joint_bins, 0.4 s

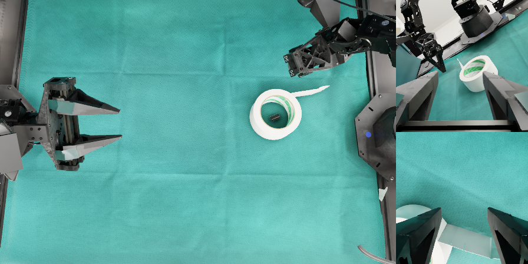R joints -35 -14 51 1 37 32, 153 -227 87, 16 24 -96, 43 -89 -16, 43. L joints -16 -30 73 -23 -45 51, -32 142 243, 0 -100 0, -83 0 -56, 40. Camera -156 11 814, 20 -2 -98, 2 -100 2

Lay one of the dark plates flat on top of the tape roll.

97 123 143 128 95 98 242 128 128 128 128 128 128 141
